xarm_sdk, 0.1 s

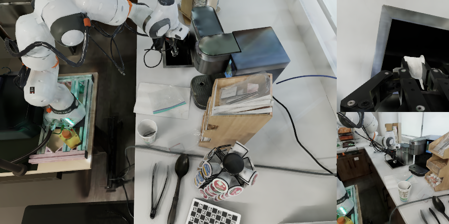R 579 269 66, 14 6 -99, -16 99 3, 23. Camera 473 -572 1002, 4 45 -89, 100 -8 0
arm.set_servo_cartesian([578.6, 268.9, 65.9, 178.0, 8.6, -170.8])
arm.set_gripper_position(217)

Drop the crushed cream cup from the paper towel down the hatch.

arm.set_servo_cartesian([594.6, 283.5, 55.6, 178.3, 9.5, -170.6])
arm.set_gripper_position(220)
